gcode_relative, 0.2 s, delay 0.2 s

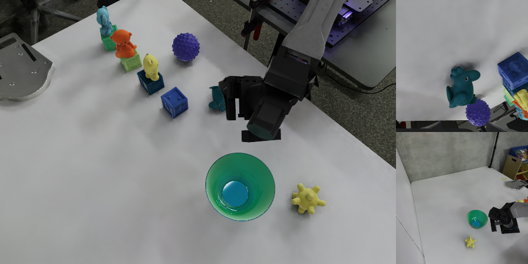R 424 10 93, 5 -61 -79, 83 -41 37, 65. Camera 756 258 627, -29 -34 -89, -75 66 -1

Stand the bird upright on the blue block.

G91 G1 X0.0 Y-0.4 Z-0.2 A0.0 B-0.1 C0.3 S66.2
